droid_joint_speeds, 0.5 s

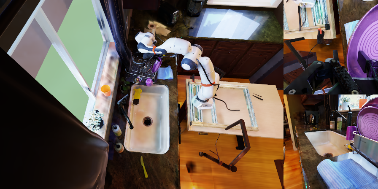R joints -19 32 -9 -73 -8 63 70, 443 -273 246, -69 13 -71, 70 -12 -70, 40. Camera 518 752 1428, 5 -46 -89, -99 -11 0

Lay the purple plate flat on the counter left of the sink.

[0.01, 0.00, -0.01, 0.00, 0.00, 0.00, 0.01, 1.00]
